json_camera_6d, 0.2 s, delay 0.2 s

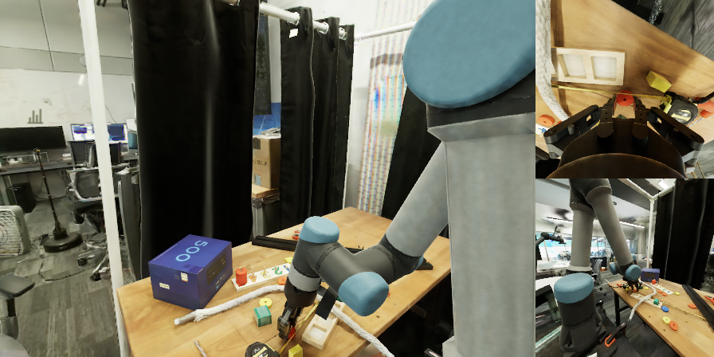R 50 366 645, -20 91 37, -52 22 -82, 33. Camera 541, -2 -97 -25
{"arm": {"position": [0.050, 0.366, 0.645], "rotation": [0.829, 0.360, -0.429, -0.522, 0.221, -0.824], "gripper": 0.033}}

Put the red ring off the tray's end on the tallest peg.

{"arm": {"position": [0.042, 0.363, 0.654], "rotation": [0.831, 0.358, -0.426, -0.519, 0.221, -0.825], "gripper": 0.025}}
